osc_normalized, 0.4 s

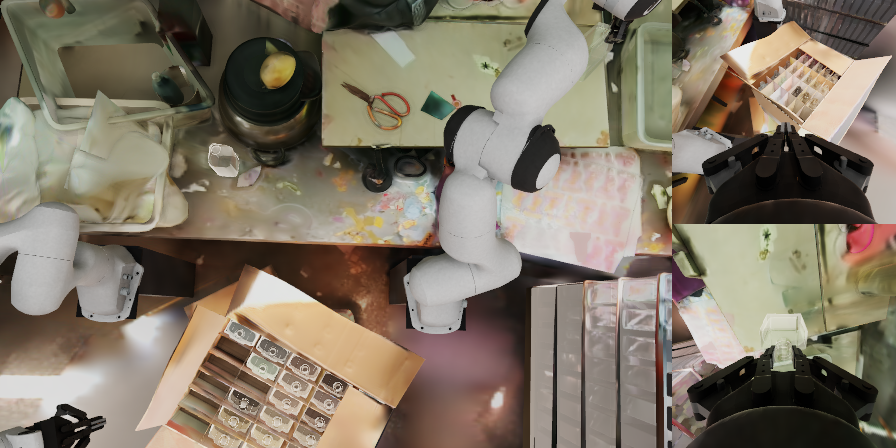R 581 -821 373, -2 -18 -98, 96 -27 3, 26. L -360 335 301, 13 -50 -85, -97 -26 0, 1. Camera -89 -187 1456, 17 1 -99, 4 -100 0

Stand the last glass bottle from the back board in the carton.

[0.001, 0.005, -0.003, 0.000, 0.000, 0.000, 0.99, 0.000, 0.000, 0.000, 0.000, 0.000, 0.000, 1.00]
